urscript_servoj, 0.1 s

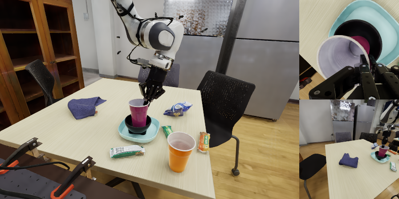R joints -5 40 -16 -101 21 121 101, 551 -155 141, -25 23 -94, 67 -66 -34, 9. Camera 1 -341 440, 86 27 -43, 32 -95 4
servoj([-0.0787, 0.7006, -0.2767, -1.7692, 0.3587, 2.1081, 1.7572])
rq_move(230)

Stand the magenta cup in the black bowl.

servoj([-0.1052, 0.7108, -0.2567, -1.7747, 0.3984, 2.1285, 1.7184])
rq_move(228)
